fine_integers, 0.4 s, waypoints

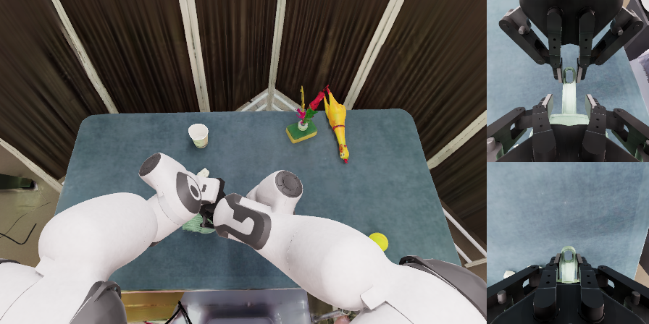R 366 -13 129, 6 34 -94, -98 19 0, 20. L 376 37 135, -10 -49 -86, -98 19 0, 46. Camera 58 -17 1074, 47 -1 -88, -1 -100 0
36617,-1333,12896,-18165,22036,3204,2011,37608,3728,13515,17194,-20767,4593,4625

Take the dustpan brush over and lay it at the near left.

36622,-1336,12903,-18163,22034,3204,0,37484,3138,12505,17186,-20792,4610,4228
